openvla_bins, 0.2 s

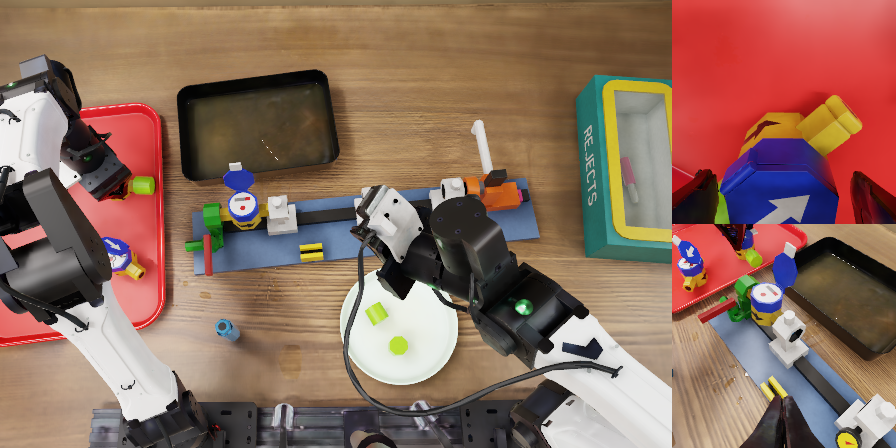R 30 12 727, -71 -27 65, 54 -80 26, 2. L -375 -74 925, 0 32 95, -71 -67 22, 64. Camera 906, 0 -31 -95

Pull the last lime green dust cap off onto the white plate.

128 128 128 128 128 128 3 128 128 128 128 128 128 173
